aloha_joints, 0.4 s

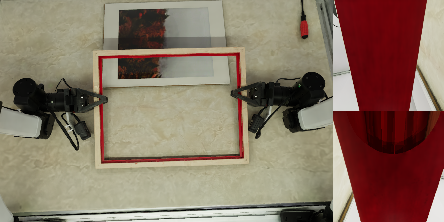R joints 5 135 47 83 -79 -108, 366 -201 60, 11 99 -2, -22 4 97, 19. L joints -7 134 49 79 81 109, 358 187 67, 3 -100 -1, 23 2 -97, 20. Camera 141 9 758, 25 -1 -97, -4 -100 0
[-0.120, 2.337, 0.849, 1.386, 1.420, 1.906, 0.21, 0.094, 2.355, 0.822, 1.452, -1.375, -1.888, 0.20]

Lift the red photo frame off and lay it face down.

[-0.116, 2.352, 0.840, 1.430, 1.450, 1.908, 0.09, 0.096, 2.344, 0.808, 1.488, -1.461, -1.887, 0.06]
